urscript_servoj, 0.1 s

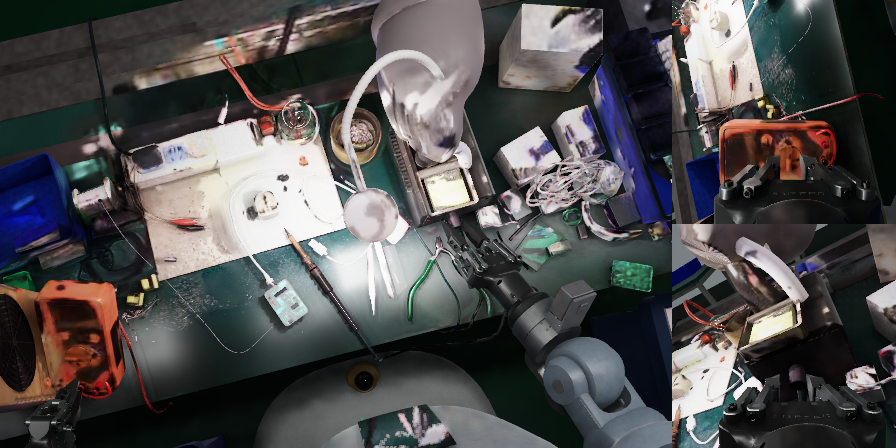R joints -108 68 30 124 43 -10 0, 338 -185 51, 85 29 -44, 6 -89 -46, 29. L joints 64 42 44 -136 4 5 -30, 229 389 134, 59 -15 -79, -77 21 -61, 22. Camera 183 39 1108, 19 -5 -98, -24 -97 0
servoj([-1.8887, 1.1925, 0.5236, 2.1557, 0.7457, -0.1724, -0.0084]) # right
rq_move(184) # right
servoj([1.1101, 0.7306, 0.7720, -2.3823, 0.0682, 0.0813, -0.5301]) # left
rq_move(202) # left

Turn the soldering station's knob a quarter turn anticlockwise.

servoj([-1.8839, 1.1880, 0.5739, 2.0978, 0.9120, -0.1806, -0.1307]) # right
rq_move(182) # right
rq_move(199) # left
